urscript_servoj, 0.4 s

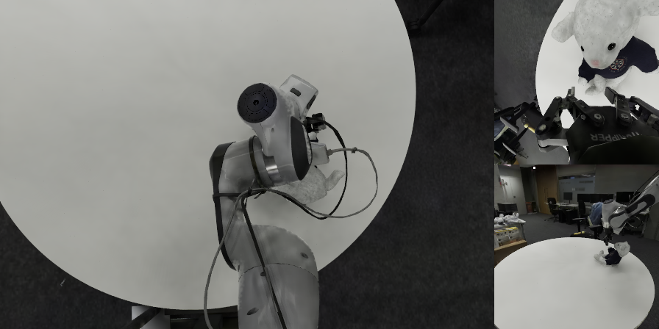R joints -48 36 32 -99 -48 131 3, 635 -295 162, 4 -32 -95, -9 94 -33, 72. Camera 419 -162 1243, 13 0 -99, -4 -100 0
servoj([-0.8399, 0.6286, 0.5579, -1.7225, -0.8366, 2.2810, 0.0594])
rq_move(45)

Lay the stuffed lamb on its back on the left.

servoj([-0.8936, 0.8644, 0.6253, -1.3539, -0.5230, 1.9730, -0.1164])
rq_move(46)
